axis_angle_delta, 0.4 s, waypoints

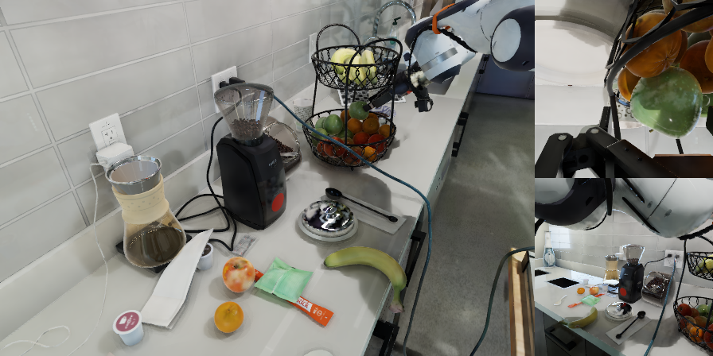R 571 -647 144, 78 4 -62, -6 100 0, 85. Camera 299 527 585, 43 -73 -53, -87 -48 -5

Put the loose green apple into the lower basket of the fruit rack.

position: -8.4 0.6 6.6; rotation: -0.03 0.21 0.98 1.9; gripper: 8.4
